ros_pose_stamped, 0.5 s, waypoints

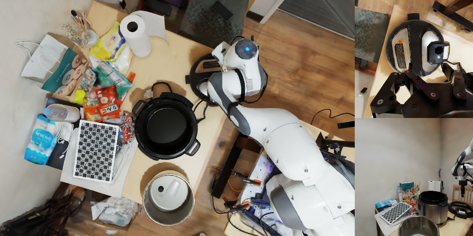R 478 -372 190, 0 1 -100, -41 91 1, 70. Camera 576 -73 1238, 1 -3 -100, -91 -41 0
pose: {position: {x: 0.4778, y: -0.3719, z: 0.1896}, orientation: {x: 0.211, y: -0.977, z: -0.005, w: 0.001}}
gripper: {position: 0.0695}

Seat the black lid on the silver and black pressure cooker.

pose: {position: {x: 0.4935, y: -0.3819, z: 0.1727}, orientation: {x: 0.217, y: -0.976, z: 0.004, w: 0.004}}
gripper: {position: 0.0698}
